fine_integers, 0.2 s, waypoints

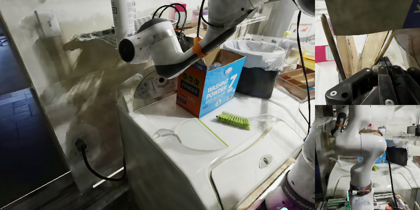R 663 -10 279, 44 -86 -25, -10 23 -97, 0. Camera 9 529 559, 66 -47 -58, -58 -81 0
66307,-979,27918,-5151,22177,-17047,0

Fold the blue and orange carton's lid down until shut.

65952,-1547,32264,-5673,22094,-16875,0
